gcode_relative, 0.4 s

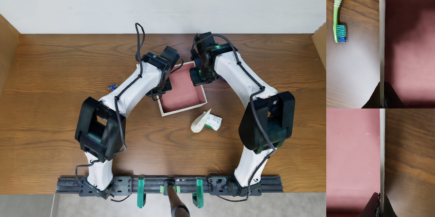R 424 -125 107, 16 5 -99, 27 -96 -1, 3. L 376 55 103, 14 6 -99, 26 -96 -2, 3. Camera 62 31 792, 32 0 -95, 0 -100 0

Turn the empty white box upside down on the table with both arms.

T1 G91 G1 X40.9 Y-9.4 Z21.9 A4.5 B-16.2 C-2.0 S0.0
T2 G91 G1 X45.1 Y-7.9 Z21.9 A4.8 B-15.9 C-2.1 S0.0
